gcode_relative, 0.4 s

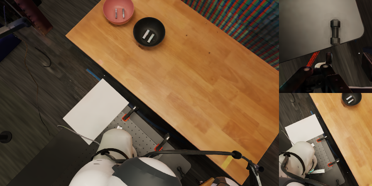R 148 -304 77, 8 30 -95, 97 -26 0, 41. Camera 139 22 1006, 14 14 -98, 71 -71 0

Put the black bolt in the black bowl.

G91 G1 X-1.8 Y17.7 Z-37.3 A-0.9 B0.2 C-0.1 S40.1
